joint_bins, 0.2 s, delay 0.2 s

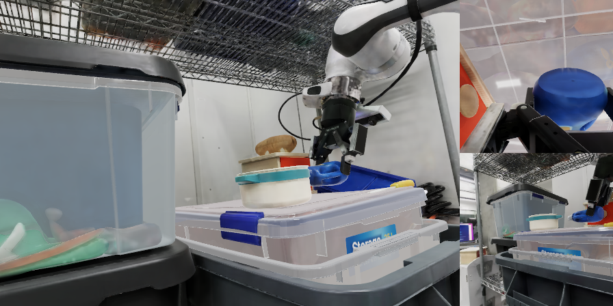R joints 120 -59 -100 -67 -39 91 -82, 691 -141 301, 3 34 -94, -100 5 -1, 72. Camera 267 334 291, 87 -47 13, -46 -88 -9

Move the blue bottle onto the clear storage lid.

131 126 126 133 127 125 123 93
